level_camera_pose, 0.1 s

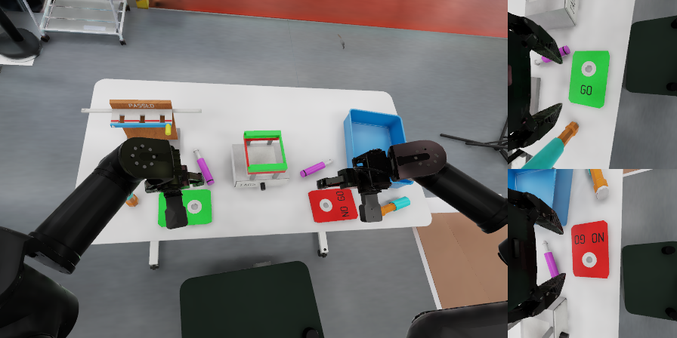R 398 809 310, -3 99 17, -99 0 -13, 94. L -107 806 276, -4 99 17, -98 0 -22, 94. Camera 850, 15 91 40, 99 -16 0
R599702328497599517401500487094 L473702319496599517402500478094

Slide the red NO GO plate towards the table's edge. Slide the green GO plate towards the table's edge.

R599708331497598517401500487094 L475707323498598517401500487094
